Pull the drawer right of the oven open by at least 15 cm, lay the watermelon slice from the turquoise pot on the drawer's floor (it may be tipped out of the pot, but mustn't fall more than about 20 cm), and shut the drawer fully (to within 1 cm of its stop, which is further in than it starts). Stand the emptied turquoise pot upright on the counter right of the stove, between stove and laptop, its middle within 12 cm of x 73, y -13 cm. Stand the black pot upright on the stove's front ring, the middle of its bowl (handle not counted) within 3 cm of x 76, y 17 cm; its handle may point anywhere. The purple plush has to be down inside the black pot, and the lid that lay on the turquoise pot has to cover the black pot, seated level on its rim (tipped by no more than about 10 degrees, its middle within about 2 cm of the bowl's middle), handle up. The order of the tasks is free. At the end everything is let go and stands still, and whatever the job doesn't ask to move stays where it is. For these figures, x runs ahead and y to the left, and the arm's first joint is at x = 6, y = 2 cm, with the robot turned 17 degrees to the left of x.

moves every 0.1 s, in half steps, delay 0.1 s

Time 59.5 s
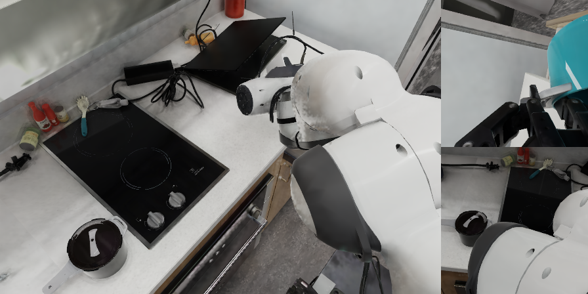C553 R583657428576534556488591461022e550571293

R452476432520522549490
R447480432521522547490
R444484430521522547490
R438492429521522547490
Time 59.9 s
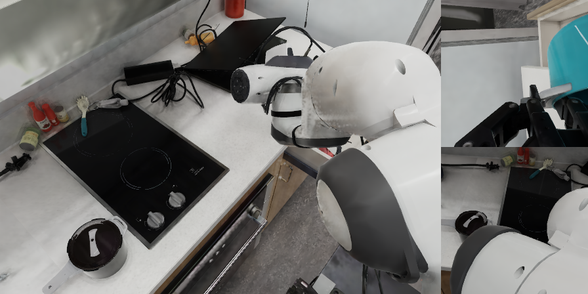C553 R576653423571544555464590475022e554565287

R434498427522522545490
R433506429522522545490
R433514429520524544490
R437520434520524544490
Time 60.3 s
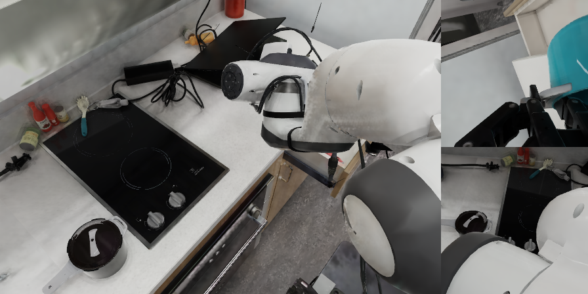C553 R566651417565552556442581491022e558561282

R440522437520526544490
R443524441520526544490
R444526444519526546490
R446528447519526546490
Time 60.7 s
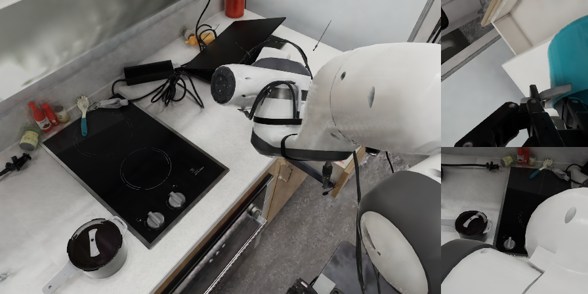C553 R557654410559558556426567509022e559559278

R448526448517526545490
R450526449517526545490
R452526450517526545490
R452528450518526543490
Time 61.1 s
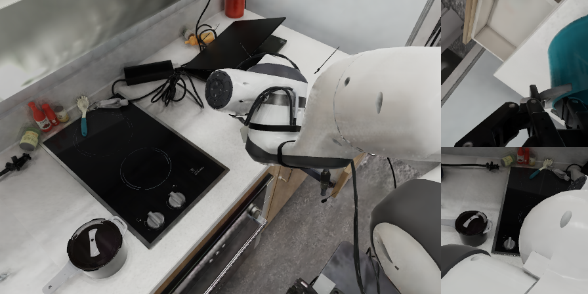C553 R549657406552563557415547525022e560558276

R453530451518526543490
R454534454518526543490
R456538455518526543490
R464546461516524540490
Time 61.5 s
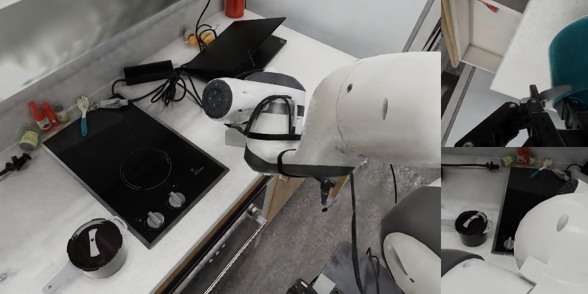C553 R542661402545567559412523541022e561557274

R473550466513520532490
R478550473510516523490
R484546478509514518490
R488536485505510512490
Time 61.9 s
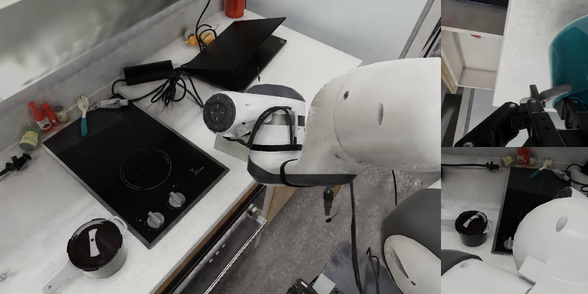C553 R537667398539570560414504551022e561557274

R491532491502506505490
R494530495
R496530495
R497528496
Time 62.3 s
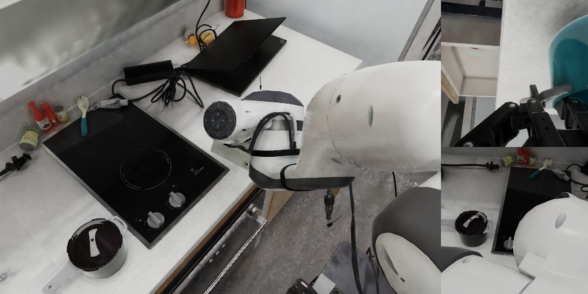C553 R536671397537571560415499553022e560558275

R499528497
R499528497
R499526497
R501522498
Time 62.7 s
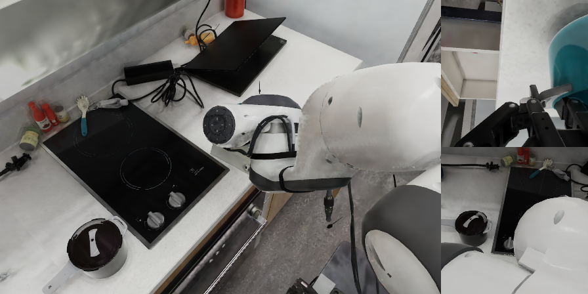C553 R536674397537571560415499553022e558558276

R501516498
R500512500
R500510500
R502508501
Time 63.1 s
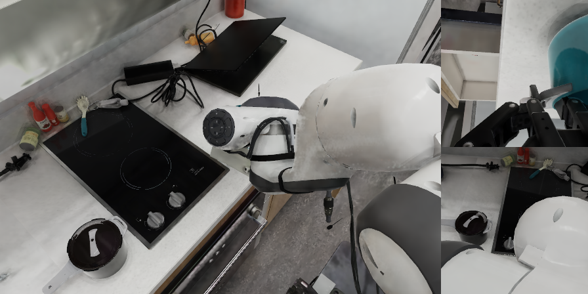C553 R536675397537571560416499553022e557559277

R502508501
R502508501
R500506500
hold
hold
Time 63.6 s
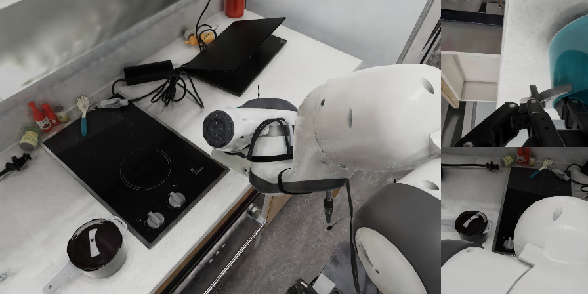C553 R536676396538571559416500553022e557559277

hold
hold
R499500502500500500529
R499500502500500500529
R499500502500500500528
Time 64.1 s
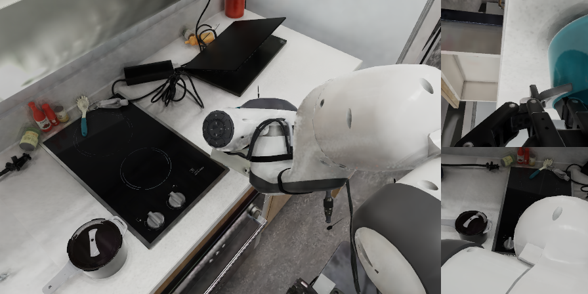C553 R536676396538571559415500553026e557559277

R500500500500500500519
R500500500500500500510
hold
hold
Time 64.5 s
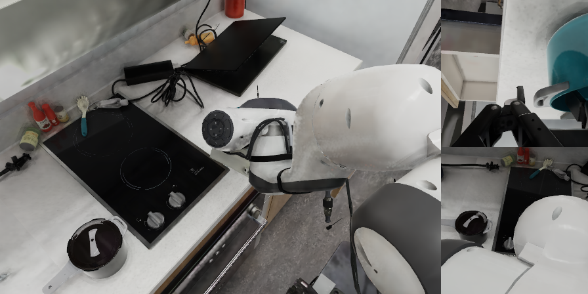C553 R536676397538571560415500553050e557559277

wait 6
R500486500
R500472500
R501446498
R503424495
R481432472490488493500
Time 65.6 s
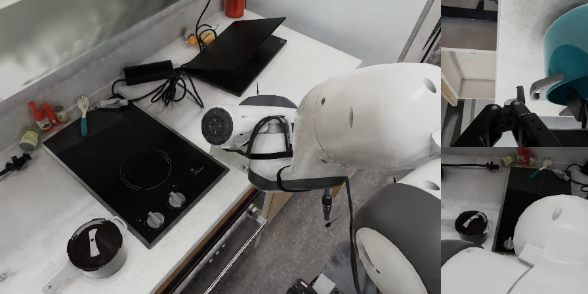C553 R535673398538570561416499554050e558559277

R459448449481476485500
R461470446480478487500
R454486433475474483500
R448492426472470481500
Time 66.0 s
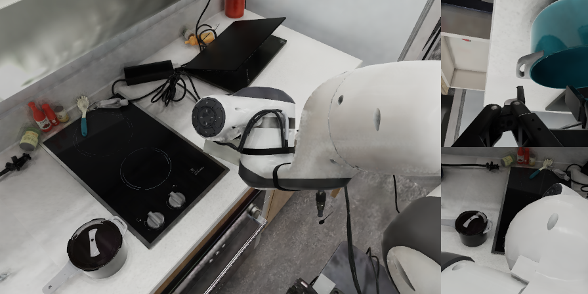C553 R529665396535571562411505545050e561557273

R459494431474474484500
R454492429474472484500
R451490425472468481500
R464492434474472484500
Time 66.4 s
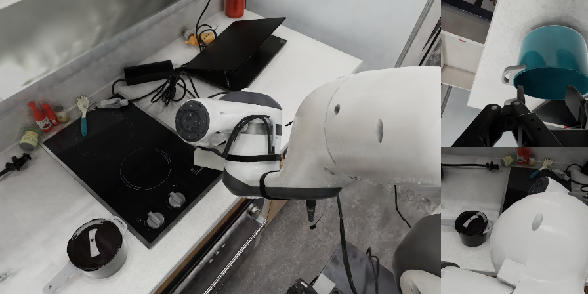C553 R520665389532574560406516531050e561556271

R458492429473470483500
R453492426472466481500
R466494435476472485500
R459494431474468484500
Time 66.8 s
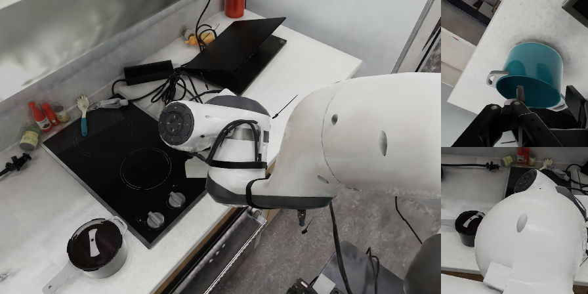C553 R512664382529577557404526514050e561555269

R455494427473464482500
R467494438476472485500
R461494432476468485500
R455494430473462482500
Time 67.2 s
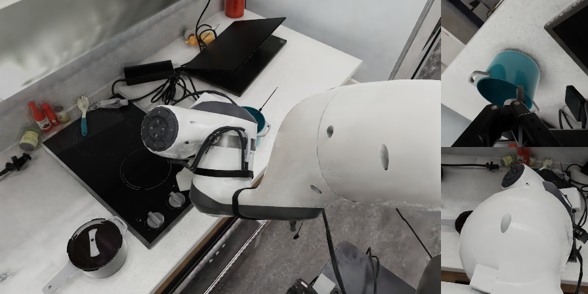C553 R504664375526580554406533497050e560555267

R447494423472456481500
R440494419472452481500
R439492419472450481500
R439490421472450481500
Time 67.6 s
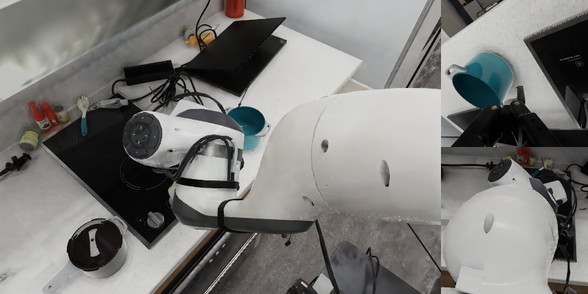C553 R494665367521583551412539473050e560555265

R441490422474448480500
R440490424475448483500
R441488422475448483500
R443488423475448483500
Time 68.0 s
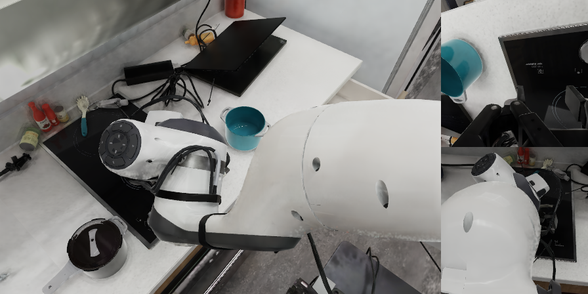C553 R483665357516587547426542448050e559555264

R443486423475446483500
R443484423476446485500
R443484423476446485500
R443484423475446487500
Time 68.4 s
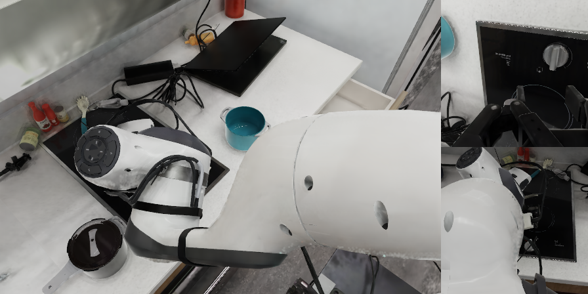C553 R473664347510590542445540427050e558555262

R441482422477444488500
R440482424477444488500
R440484424477444488500
R440486424477444488500
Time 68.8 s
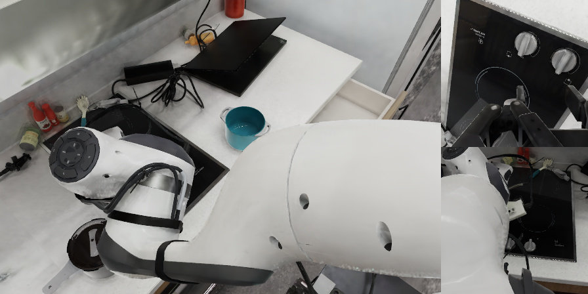C553 R463662337504593536469535412050e557555261

R438490425479444489500
R434494427478444491500
R432498427478442491500
R431500428478442491500
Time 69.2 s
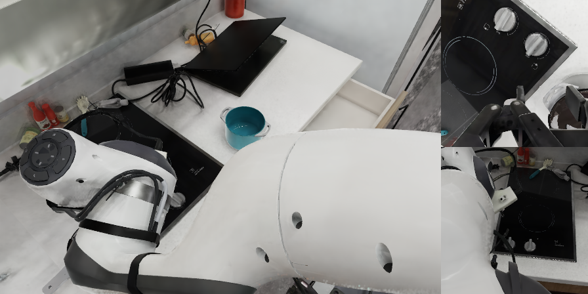C553 R453660327499596528496528404050e555555260

R431502428480442492500
R431504428480442492500
R431508428480442490500
R430510430480442490500
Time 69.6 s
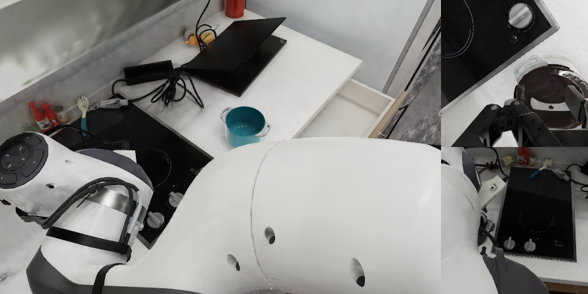C553 R444660317495598520524520405050e551557261

R429514429480442490500
R428516431480442490500
R430518435480444490500
R438516441482450491500
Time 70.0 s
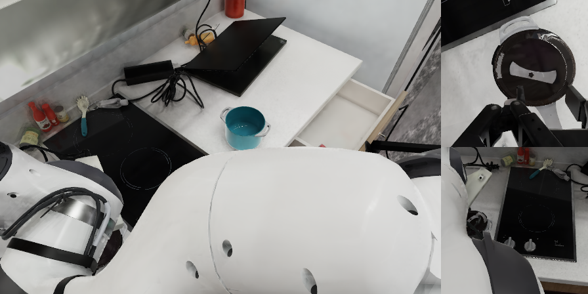C553 R434662308496599512550513414050e545560262

R445514449484458492500
R462508465487470495500
R468506470488476496500
R474504471488478496500
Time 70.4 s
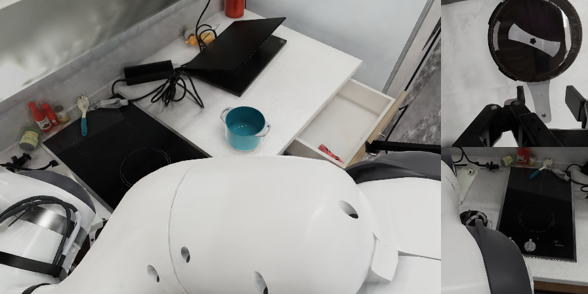C553 R427665302497600507565507425050e539563263

R477502470488478496500
R477502470488480496500
R479502471488482496500
R480502474488482496500
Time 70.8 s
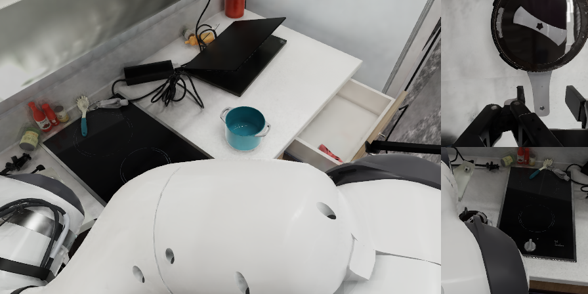C553 R424666299498600505571505430050e536565264

R482504475488482496500
R482502475490484497500
R487500477490488497500
R491498482492490498500
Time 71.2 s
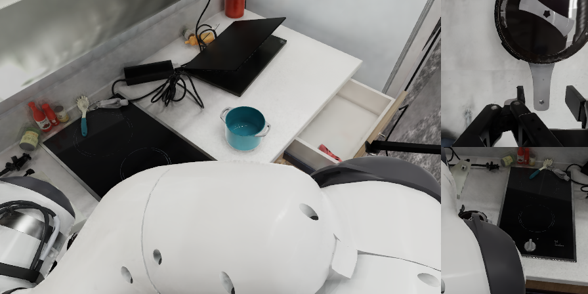C553 R422667298500600504575503434050e534566265

R495496484491492500500
R497496485491494500500
R498496486491494500500
R498496486492494498500
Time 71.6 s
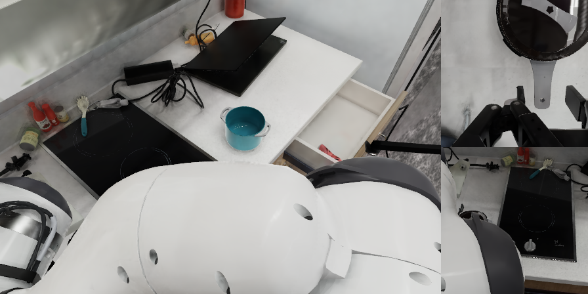C553 R421667297500600503576502435050e533567265

R499496488494496499500
R497498492
R498500495
hold
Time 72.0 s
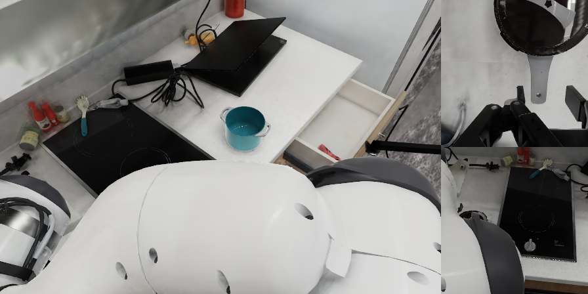C553 R421666296500600500578500437050e533567265

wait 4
R500520500
R500540500
R500560500
R497570501
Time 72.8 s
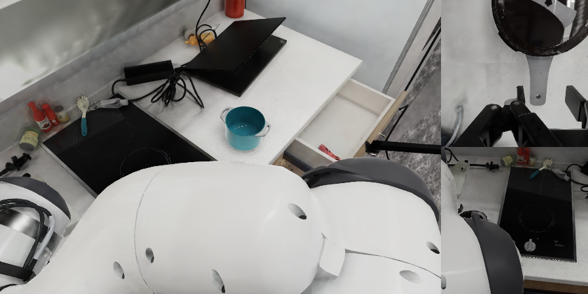C553 R421669295501600499578498437050e532568265

R497564501
R499552502
R501530503
R501514503
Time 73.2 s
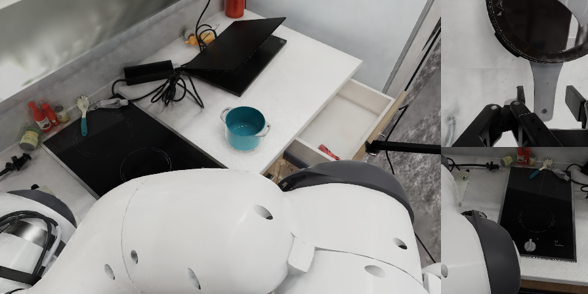C553 R421678295502600498578497437050e529571267

R502504505504500505500
R503500504504500505500
R503500504504500505460
R503500504504500505460
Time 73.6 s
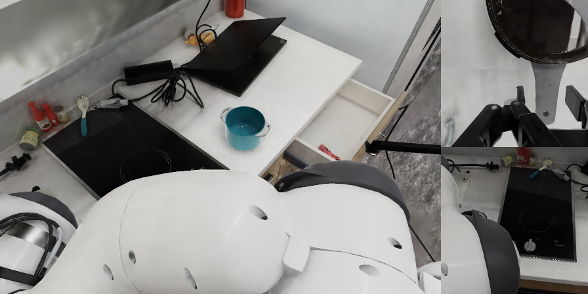C553 R421679295501600498578498437048e529571267

R505500503504500502460
R508498502504500502464
R507496504504500500473
R507496504503502499476
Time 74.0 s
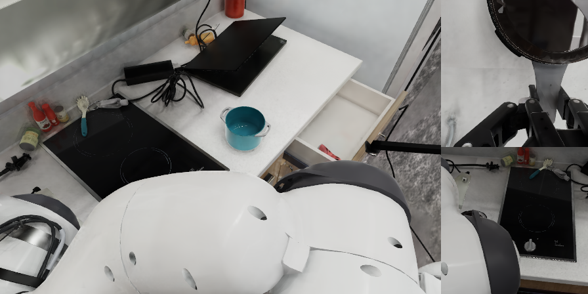C553 R420680295500600499578499437024e529571267

R505496503502502501476
R504494502500502500476
R501494503
R499496502
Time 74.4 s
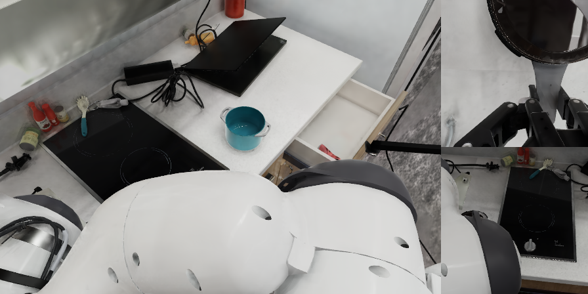C553 R421679296500600500578500438024e530570266

hold
hold
R499490497
R500478500
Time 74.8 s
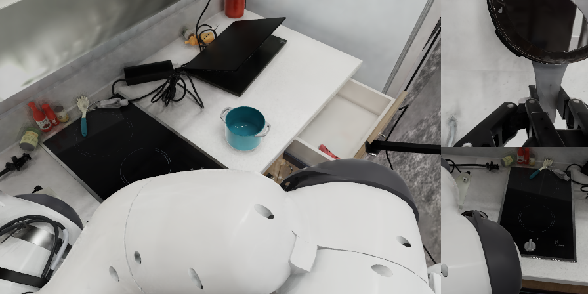C553 R421679296500600500578500437024e530570266

R500456500
R502438501
R500436500
R500442500
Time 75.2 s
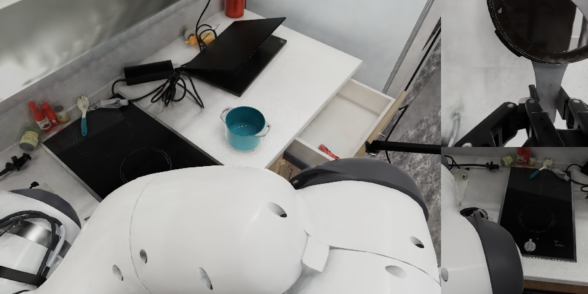C553 R421674296499600500578501437024e531569266

R500464500
R498482499
R497496501
hold
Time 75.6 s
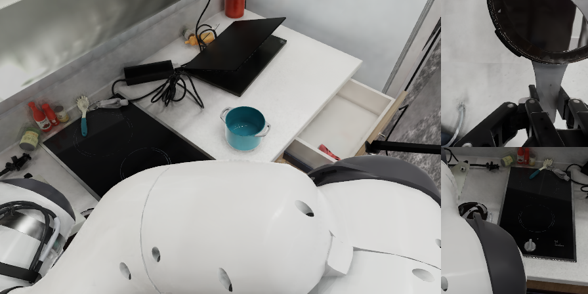C553 R421668296499600500578501437024e534567265

hold
R496500500
R494500499
R493502501
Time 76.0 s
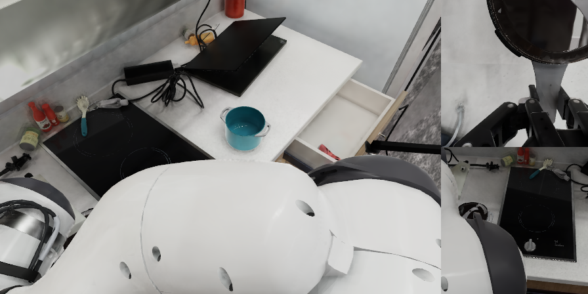C553 R422667296500600500578500437024e534567265

R493504501
R493506501
R496504500
R496502498
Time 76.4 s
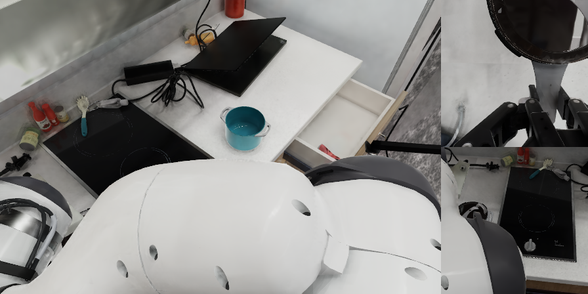C553 R421668296500600500578500437024e533567266

hold
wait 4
R510500521
R517500541500496500490
R526502567500492500490
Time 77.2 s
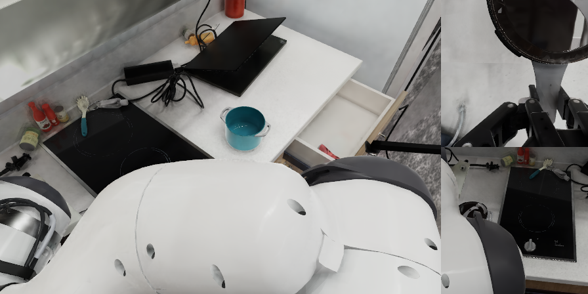C553 R421668297500600500577500437024e533568266

R533502585500490500490
R537504594500488500490
R529504569500490500490
R528504568500488500490
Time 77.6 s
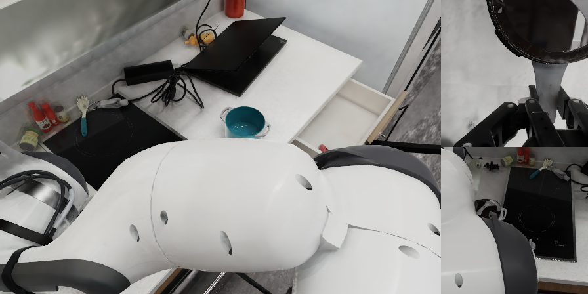C553 R425668309500600500579500439024e534568269

R528506568500486500490
R529506578500486500490
R522506566500488500490
R522506570500488500490
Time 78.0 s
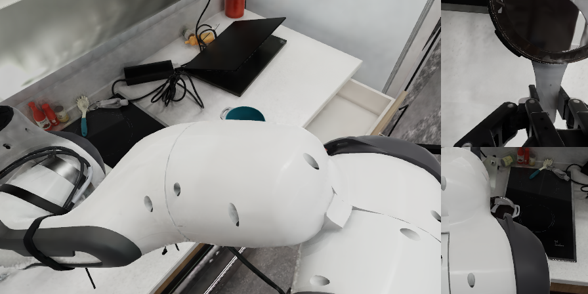C553 R430668319500600500582500442024e535568273

R522506575500488500490
R526506585500488500490
R519504568500490500490
R520504571499488502490
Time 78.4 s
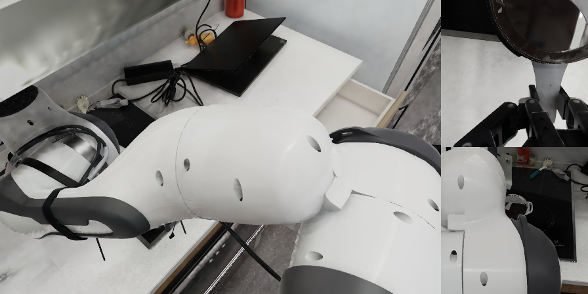C553 R434669330500600500584499445024e536569276

R520504574499486502490
R524506584500486500490
R519506568500490500490
R516512565500490500490
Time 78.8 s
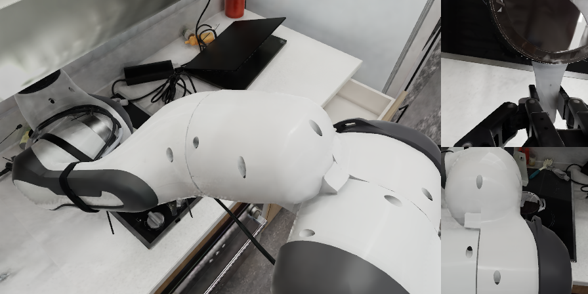C553 R438669341500600500586500449024e536570280

R513518558500490500490
R512520556500490500490
R512520551500490500490
R508514540500490500490
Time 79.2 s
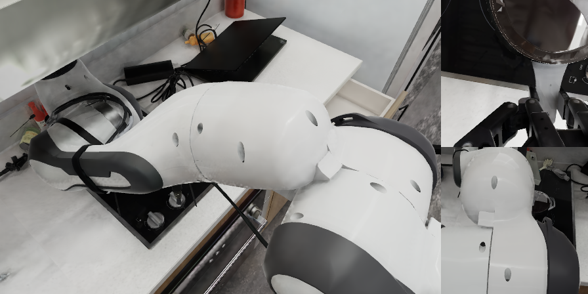C553 R441671349500600499587499451024e536573283

R504518527500492500490
R499520515502494501490
R498522508
R496524507
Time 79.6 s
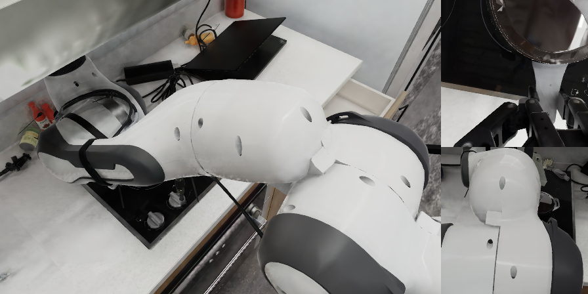C553 R442673353501600499588499452024e536574286

R495524509
R494524511503496504490
R494524511503496504490
R495518509503496504490
